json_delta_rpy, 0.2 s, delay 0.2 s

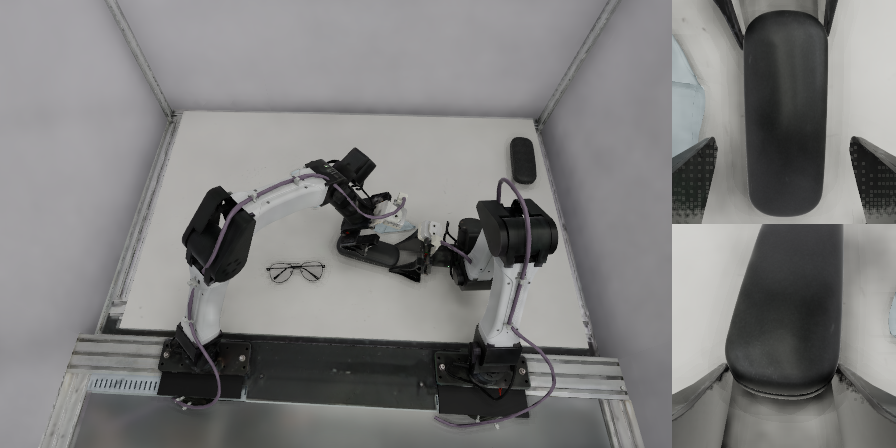R 263 -124 17, 12 99 -11, 99 -12 0, 60. L 281 -55 85, -18 -60 -78, -97 25 2, 82. Camera -182 -12 960, 49 4 -87, 5 -100 -2

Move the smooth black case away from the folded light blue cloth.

{"right": {"grip": 0.60}, "left": {"position": {"x": -1.0, "y": 0.0, "z": -17.8}}}
